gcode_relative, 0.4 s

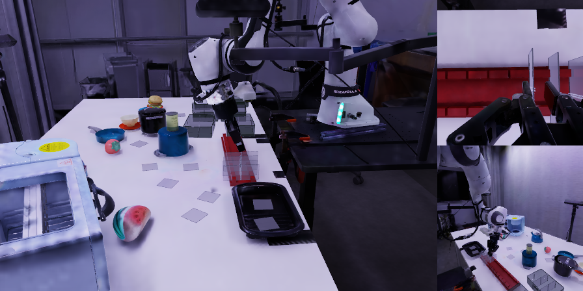R 381 231 84, -37 -1 -93, 0 100 0, 22. Camera 500 1313 534, -4 -92 -38, -100 5 0

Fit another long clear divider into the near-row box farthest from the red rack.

G91 G1 X-0.9 Y-0.3 Z-11.2 A-0.1 B0.3 C0.1 S22.0
